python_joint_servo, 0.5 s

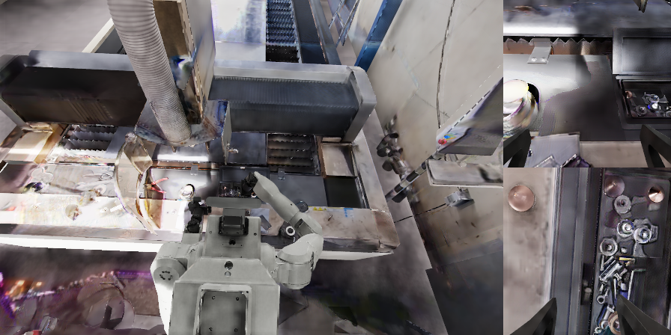R joints -33 -28 52 94 25 -40 78, 529 2 161, -2 35 -94, 100 8 0, 49. L joints -32 3 3 -127 5 27 1, 442 243 216, 93 -2 -36, -1 -100 2, 89. Camera -158 -48 1492, 56 -1 -83, 3 -100 3
right.servo_j([-0.579, -0.487, 0.901, 1.634, 0.441, -0.702, 1.362])
right.gripper.move(0.049)
left.servo_j([-0.551, 0.057, 0.049, -2.214, 0.088, 0.465, 0.013])
left.gripper.move(0.089)

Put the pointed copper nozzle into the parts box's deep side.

right.servo_j([-0.521, -0.387, 0.946, 1.706, 0.502, -0.750, 1.367])
right.gripper.move(0.059)
